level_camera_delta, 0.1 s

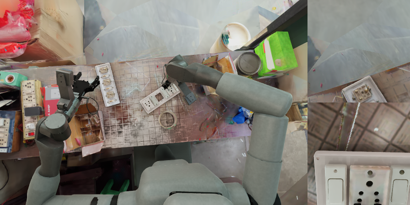R 86 894 178, -6 100 -5, -81 -8 -58, 14. L -271 732 183, 17 58 80, 98 0 -21, 70. Camera 927, 1 100 10, 100 -1 0

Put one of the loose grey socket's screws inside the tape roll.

R499504500500500500501
